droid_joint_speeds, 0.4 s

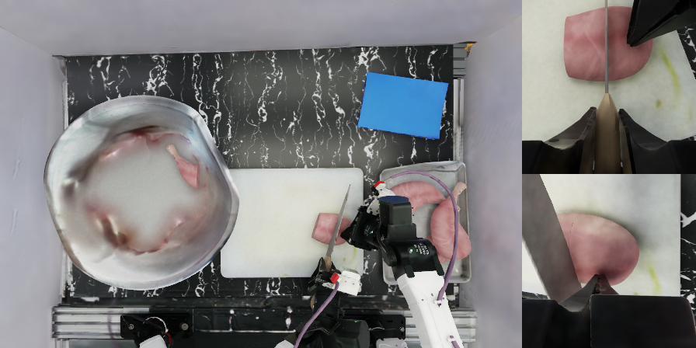R joints 5 97 63 -50 -16 24, 282 -222 57, 9 28 -96, -29 -91 -29, 0. L joints -78 124 94 -27 -45 -45, 205 -167 74, 77 -24 -59, -29 -96 0, 20. Camera 455 0 852, -2 1 -100, 0 -100 -1

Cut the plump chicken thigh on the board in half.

[-0.01, 0.00, 0.01, 0.00, 0.00, -0.01, 1.00, -0.01, -0.01, -0.03, 0.02, 0.00, 0.00, 1.00]
